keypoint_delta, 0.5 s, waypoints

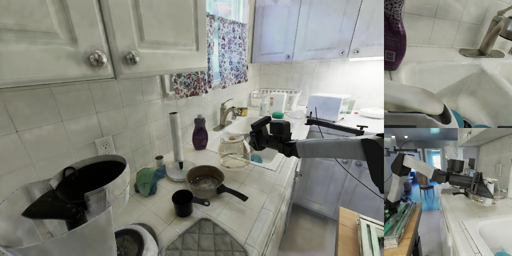R 283 385 746, -36 18 91, 88 -27 40, 17. Camera 495, -2 35 93, 100 6 0

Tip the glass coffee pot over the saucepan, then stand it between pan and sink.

R499529506508489504479500491
